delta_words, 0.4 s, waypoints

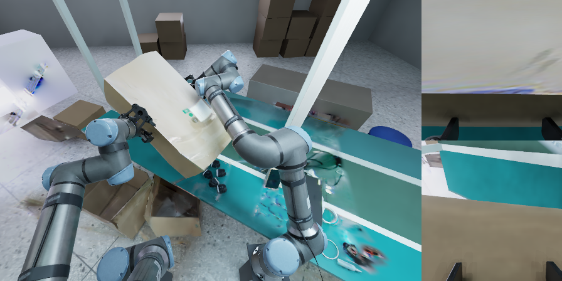R -139 566 823, -75 66 -7, 63 67 -40, 88. L -306 544 560, -2 67 75, 71 53 -46, 88. Camera 989, 0 75 66, 100 1 0

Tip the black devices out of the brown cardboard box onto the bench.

R left 13 down 10 near 1 tipnear 2 cw 4 tipright 3 L left 28 down 11 away 18 tipnear 2 cw 4 tipright 3
